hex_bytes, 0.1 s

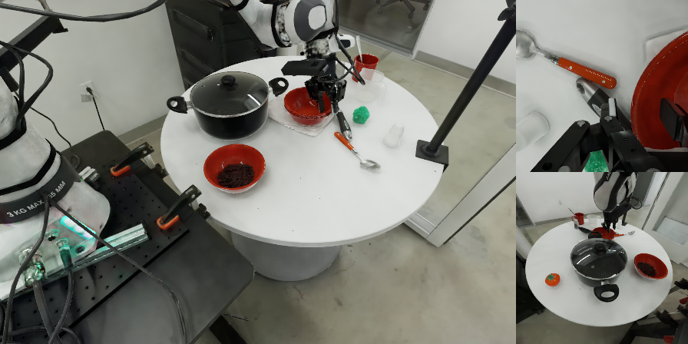R 199 502 680, 23 94 -26, -63 35 69, 45. Camera 574, -2 76 66, 100 3 0

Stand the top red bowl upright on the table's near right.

7EF80380B80E7FD7FD87F
